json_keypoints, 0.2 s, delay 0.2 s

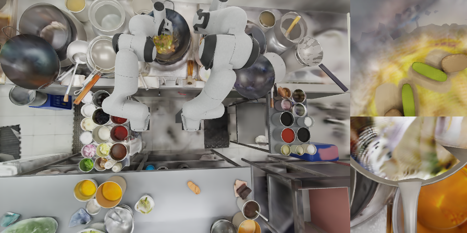R 612 -303 239, 5 0 -100, -2 -100 0, 11. L 743 44 86, 18 -1 -98, -23 -97 -3, 26. Camera -89 -3 1053, 7 -8 -99, 0 -100 8
{"right": {"points": [606.0, -302.6, 359.4, 612.0, -287.6, 239.4, 611.4, -318.5, 239.5]}, "left": {"points": [722.0, 46.0, 204.0, 738.0, 22.0, 85.2, 748.6, 67.0, 86.6]}}

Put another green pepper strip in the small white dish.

{"right": {"points": [606.2, -302.4, 359.3, 612.0, -292.9, 239.4, 611.6, -312.9, 239.4]}, "left": {"points": [733.5, 44.7, 172.6, 752.1, 18.7, 54.4, 763.2, 65.7, 55.7]}}
